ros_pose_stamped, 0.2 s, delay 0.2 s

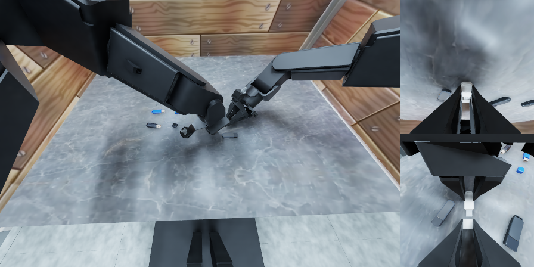R 469 -82 13, -38 64 -67, 86 51 0, 18. L 441 -28 13, 12 -22 -97, 86 50 -1, 18. Base. Camera 218 24 367, 49 0 -87, -1 -100 -1
right_pose: {position: {x: 0.4692, y: -0.0820, z: 0.0134}, orientation: {x: -0.455, y: -0.793, z: -0.202, w: 0.352}}
right_gripper: {position: 0.0182}
left_pose: {position: {x: 0.4408, y: -0.0279, z: 0.0132}, orientation: {x: 0.494, y: 0.860, z: -0.066, w: 0.109}}
left_gripper: {position: 0.0182}
base: {forward: 0.0000, left: 0.0000, turn_left: 0.000}

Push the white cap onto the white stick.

right_pose: {position: {x: 0.4696, y: -0.0795, z: 0.0134}, orientation: {x: -0.454, y: -0.793, z: -0.201, w: 0.352}}
right_gripper: {position: 0.0000}
left_pose: {position: {x: 0.4407, y: -0.0278, z: 0.0134}, orientation: {x: 0.495, y: 0.860, z: -0.065, w: 0.110}}
left_gripper: {position: 0.0000}
